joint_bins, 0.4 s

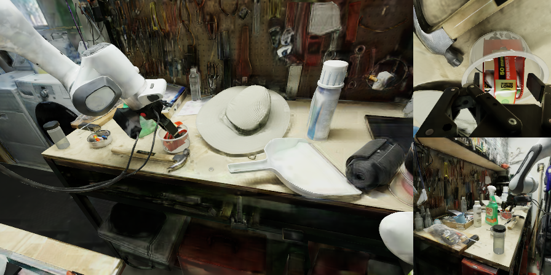R joints -11 10 -19 -138 10 175 -3, 511 -316 61, 35 -24 -91, 58 82 0, 70. Camera -21 -633 450, 77 27 -57, 28 -96 -8

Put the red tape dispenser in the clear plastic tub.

148 94 101 136 86 74 157 203
